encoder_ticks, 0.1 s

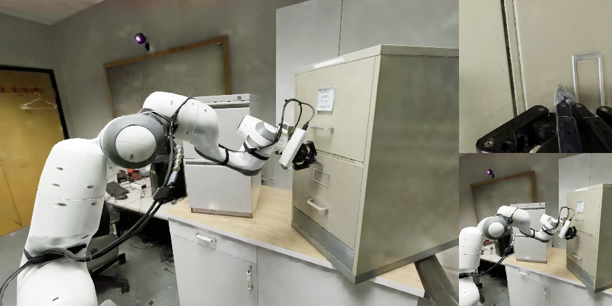R joints -12 19 -13 -92 -59 153 -14, 740 -363 395, 52 -69 -50, -30 39 -87, 0. Camera -86 -496 639, 81 54 -24, 54 -84 -5
1911,2268,1902,1006,1372,3794,1886,0

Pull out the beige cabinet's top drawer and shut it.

1935,2159,1899,906,1313,3790,1922,41
